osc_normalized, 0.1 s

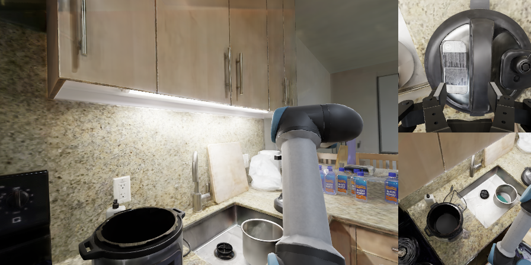R 396 -671 303, 0 0 -100, -29 -96 0, 50. Camera 40 396 599, 72 -70 0, -70 -72 -2

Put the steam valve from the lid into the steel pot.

[-0.010, -0.081, -0.021, 0.000, 0.000, 0.000, -0.18]
